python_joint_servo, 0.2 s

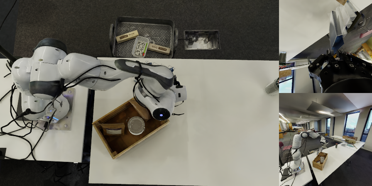R joints 9 15 -11 -115 63 123 -93, 627 140 273, 19 71 -68, -83 49 28, 31. Camera 485 -289 1517, -1 26 -97, 100 4 0
arm.servo_j([0.157, 0.257, -0.184, -2.009, 1.107, 2.141, -1.626])
arm.gripper.move(0.031)

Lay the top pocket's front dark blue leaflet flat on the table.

arm.servo_j([0.159, 0.256, -0.182, -2.019, 1.109, 2.149, -1.632])
